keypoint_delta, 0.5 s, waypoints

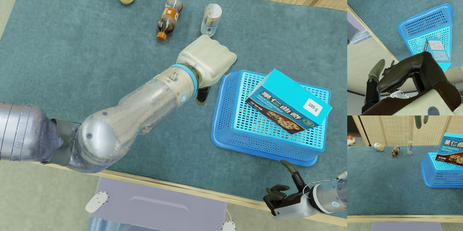R 290 675 -14, 15 71 69, -16 71 -69, 96, tips -38 77 131, -45 157 135, -43 83 84, -52 90 63, -65 85 49. L 99 502 177, 38 88 -28, 59 0 81, 80, tips 13 78 135, 31 145 151, 27 82 90, 50 87 92, 55 81 62. Camera 805, 3 97 22, 100 -3 0

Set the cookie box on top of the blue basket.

R500500500501496504499504497t500501500i500500500l500500500 L495500500505499505497499495t500500500i500499500r500500500
